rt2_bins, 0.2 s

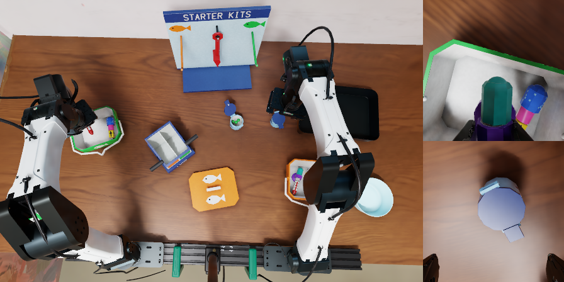R 437 -203 106, -2 2 -100, -25 -97 -1, 66. L 395 412 120, 28 21 -94, 61 -80 0, 21. Camera 145 6 874, 25 1 -97, 3 -100 0

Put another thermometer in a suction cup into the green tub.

0 128 128 128 128 128 128 82 128 128 128 128 128 128 255
